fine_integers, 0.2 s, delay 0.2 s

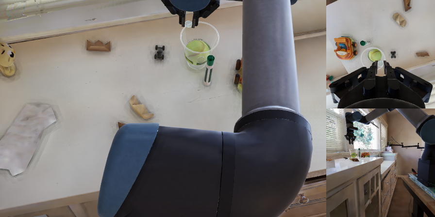R 692 -365 177, 0 0 -100, 64 77 -1, 17. Camera 162 25 1004, 39 -24 -89, -52 -86 0
69162,-36540,17735,-10696,-29519,75,1665

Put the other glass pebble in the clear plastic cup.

68986,-37825,16438,-10689,-29506,70,12
